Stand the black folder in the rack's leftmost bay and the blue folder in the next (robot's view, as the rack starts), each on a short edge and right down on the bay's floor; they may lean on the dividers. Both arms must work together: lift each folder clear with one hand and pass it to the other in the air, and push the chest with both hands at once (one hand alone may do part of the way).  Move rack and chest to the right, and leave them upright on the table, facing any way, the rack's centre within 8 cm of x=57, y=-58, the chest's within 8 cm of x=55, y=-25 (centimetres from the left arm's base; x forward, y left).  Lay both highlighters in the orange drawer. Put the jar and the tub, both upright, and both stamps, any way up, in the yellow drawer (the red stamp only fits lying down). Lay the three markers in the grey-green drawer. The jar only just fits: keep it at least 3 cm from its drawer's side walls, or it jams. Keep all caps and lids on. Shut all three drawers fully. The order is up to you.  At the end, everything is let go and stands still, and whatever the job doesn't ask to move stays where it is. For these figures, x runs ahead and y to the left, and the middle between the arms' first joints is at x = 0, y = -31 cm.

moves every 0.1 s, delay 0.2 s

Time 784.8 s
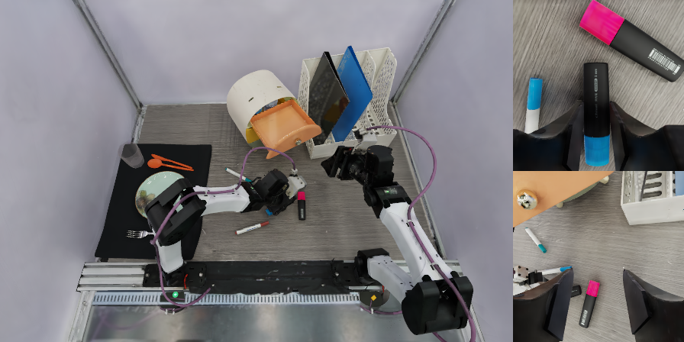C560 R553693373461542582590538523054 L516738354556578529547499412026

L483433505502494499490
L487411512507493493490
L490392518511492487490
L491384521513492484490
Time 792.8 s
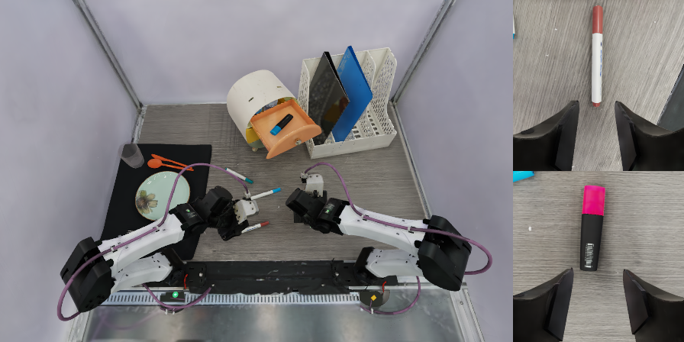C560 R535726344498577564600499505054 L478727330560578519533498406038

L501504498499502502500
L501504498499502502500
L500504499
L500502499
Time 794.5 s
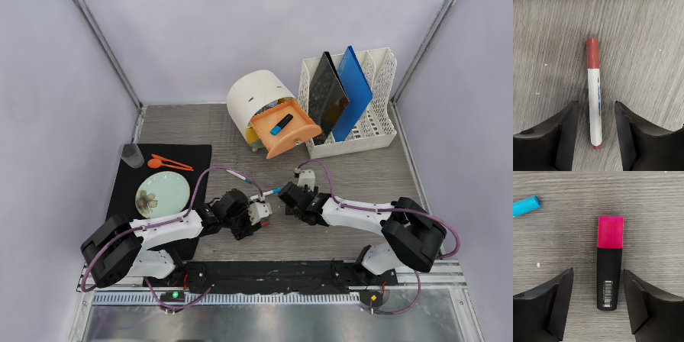C560 R530735354500576565600501499054 L488735333560578518528500404038

R509510499498502497500 L497511498497497502500
R510510498498502497500 L496509497498497501500
R510510498498502497500 L496506497498497501500
R510510498498502497500 L496505497498497500500
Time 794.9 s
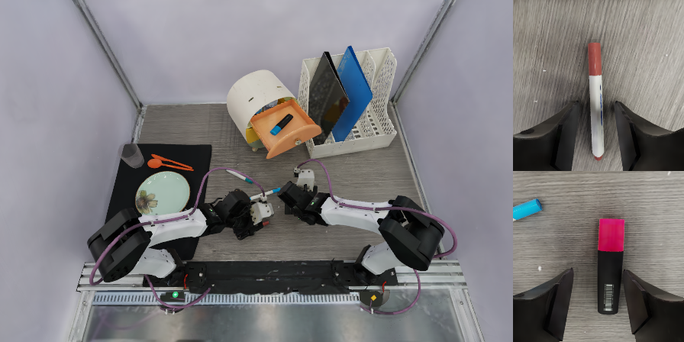C560 R529735354499576565600502499054 L489738333560578517528500404038

R510509498498502497500 L496506498498497500500
R509508498498501498500 L496506498498497501500
R506505498 L496506498498498501500
R503503499 L495505497
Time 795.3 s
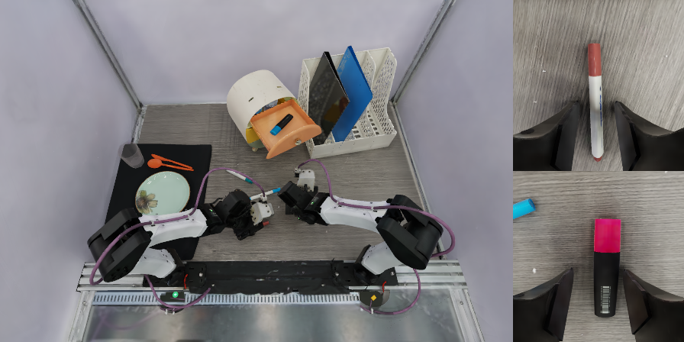C560 R531737354501577564600500498054 L489738333560578518529500404038

L495505497
L495506497
L495505497
L494506496
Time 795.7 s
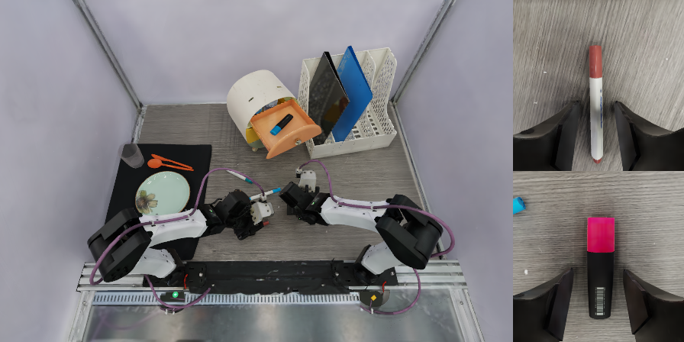C560 R532738354502577564600500497054 L490738334561577519530499405038

L494505496
L494505497
L494505496498500502500
L495505496498500502500
L495505496498500502500
L495505496498500503500
L495505496498500503500
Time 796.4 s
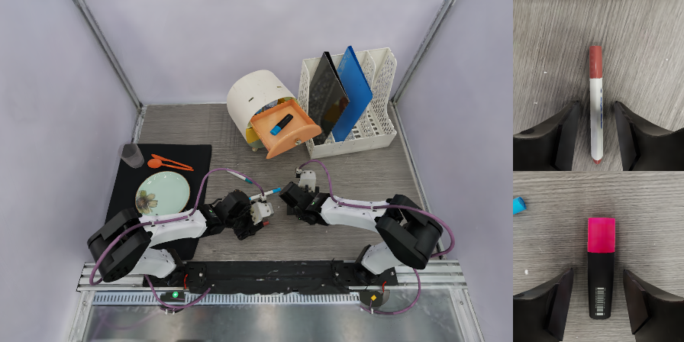C560 R532738354502577564600500497054 L490738334561577519530499405038

R500500498500500500460 L495505496498500503461
R500500498500500500460 L495505496498500503461
R501500499500500499460 L495505497498500503475
R501500499500500499474 L495505497498500503489
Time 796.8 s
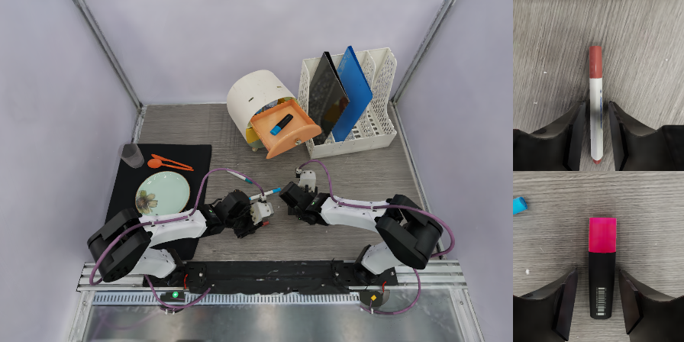C560 R531738354502577564600500497036 L490738334561577519531499405019

R501500499500500499474 L495505496498500503489
R501500499500500499474 L496504497498500502489
L496504497
L496504498
L496504497
R502500499 L497504497
R506491497499501497490 L494497494497503503490
R510482494499502495490 L490490491496505505490
R509469496500504496490 L492477490496507503490
R505457500503505498490 L496465492498508500490
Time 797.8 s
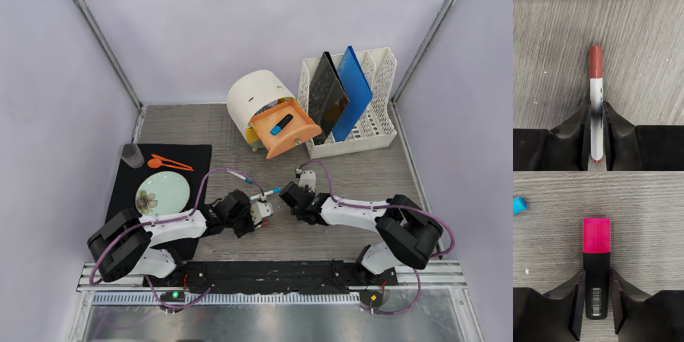C560 R532738354502578563600499497026 L489738334561577518530499405012

R499446507506505501490 L500456508501507494490
R498442508508506501490 L506448526505507488490
R501440508508507498490 L506442547508505481490
R502440508508507495490 L506438558512505476490
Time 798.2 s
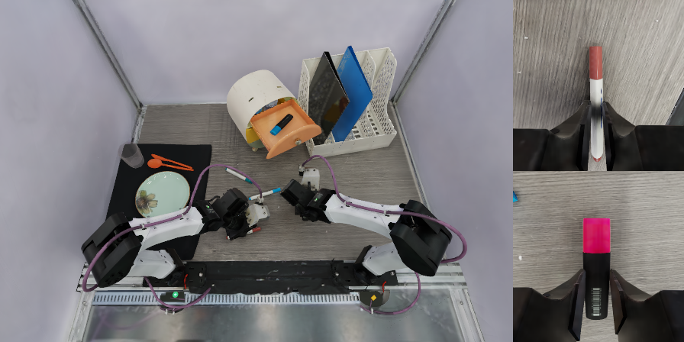C560 R535729351507579561600494495026 L482736329552585509529492405012

R501428509511508495490 L503433570516504474490
R501417510513509497490 L501429578520504473490
R501408511514509497490 L502434574520502476490
R503406511515509496490 L501443565519500481490
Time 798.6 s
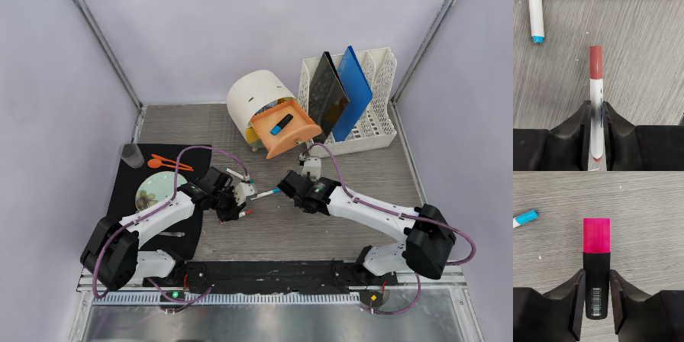C560 R534712353512576564599492490026 L476727344560579512535488407012

R504408518515508494490 L507456543517503486490
R503412524515506492490 L513462529516505488490
R491418544517508497490 L516465522515506490490
R480423560521509502490 L516465521515506490490
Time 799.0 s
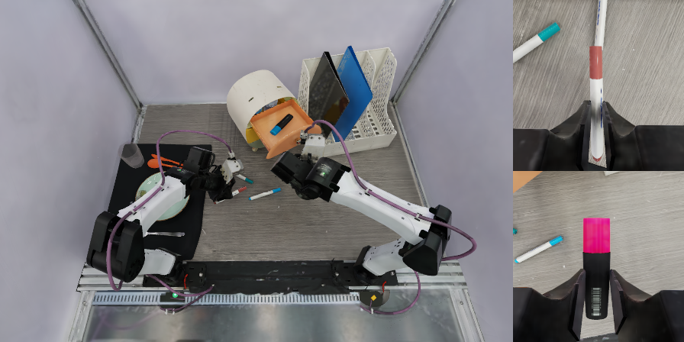C560 R531685357516567573599495484026 L471720358566572520540489409012

R478443573520510502490 L515466521515506491490
R483460580518511500490 L515465522516505491490
R483474584517512500490 L514468521515504492490
R480479587519512502490 L510476516512503493490
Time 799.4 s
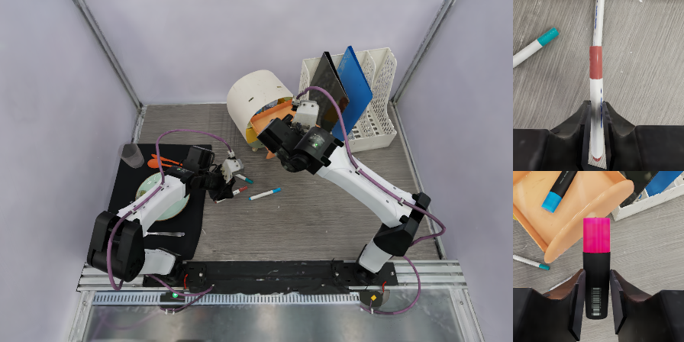C560 R523666373520556580597499477026 L473718358569570519537489408012

R474496582518511503490 L506483512509501495490
R471511576517510504490 L504488508507501497490
R476516556512507503490 L501493506505500499490
R481514540509505502490 L500497504
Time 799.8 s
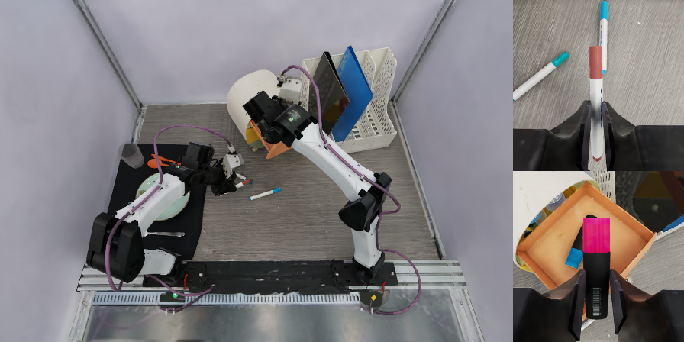C560 R517668397529548583595500468026 L475713362573564523534495406012

R491497524509504503490
R498482516510504504490 L499501500
R502475512511504505490 L498502500
R502475511510504504490 L498502500
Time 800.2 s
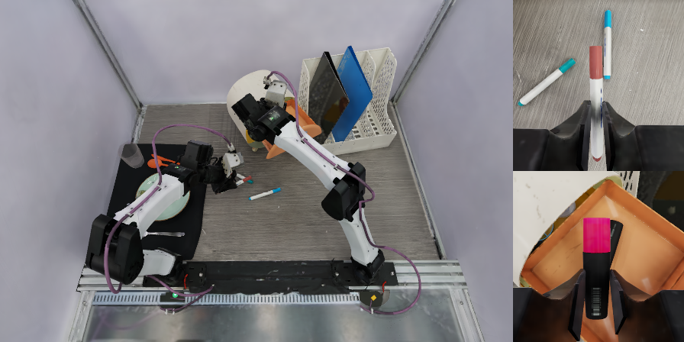C560 R510679407531547582594497466026 L476711363574562525533498406012

R502477510509504504490 L499502500
R503478510509503504490 L499502500
R503482509507503503490 L499502500
R503491506504502501490 L498502500
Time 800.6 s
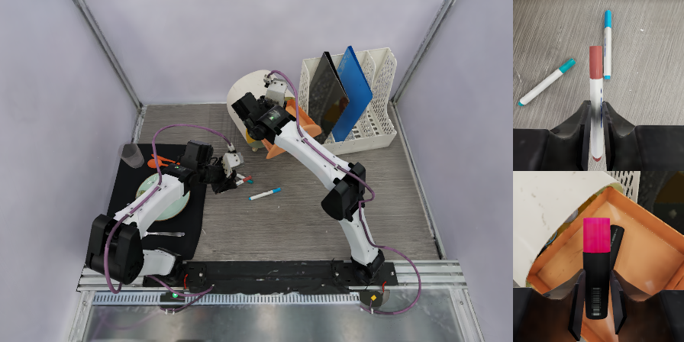C560 R510677408532545584593501464026 L476711363574562525533498406012

R503494503 L498502500
R500497501 L499502500
L499502499
R499502500 L499501499
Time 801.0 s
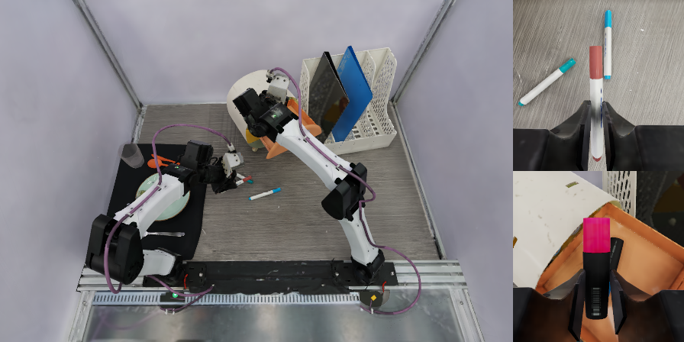C560 R511673410533541585593504462026 L476711363574562525533498406012

R499503499
R499504499
R499504499
R499504499
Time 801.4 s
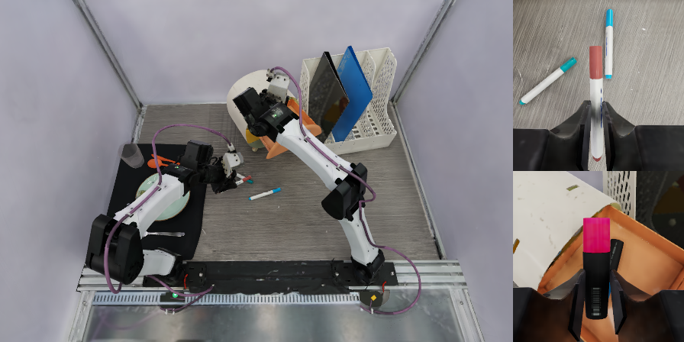C560 R511672410533540585592504462026 L476711363574563525534499406012

R499504499
R499504499
R499503499
R499504500
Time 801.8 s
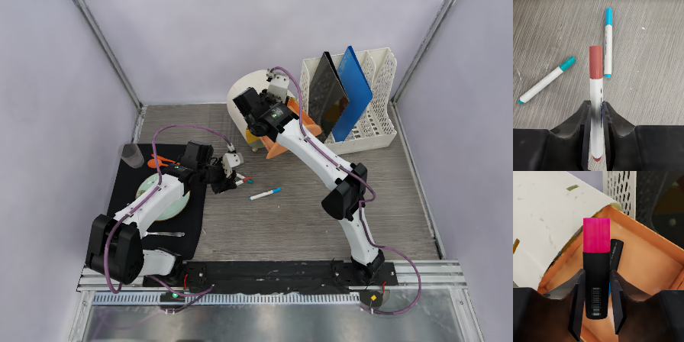C560 R511672410533540585592504462026 L476711363573563525534498406012

R496516503499500501490
R493528506498500501490
R495534505497500500490
R497529503497499501490
R499525501497500500490
R501522499497500500490
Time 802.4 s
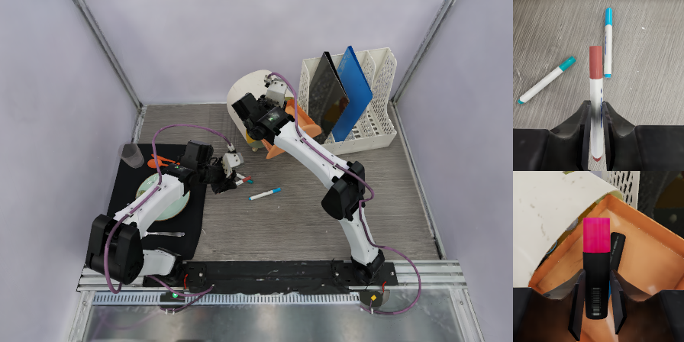C560 R511680410534542584593500462026 L476711363573563525534498406012

R501511499
R500507499
R502506497498499501514
R502505497497499501513
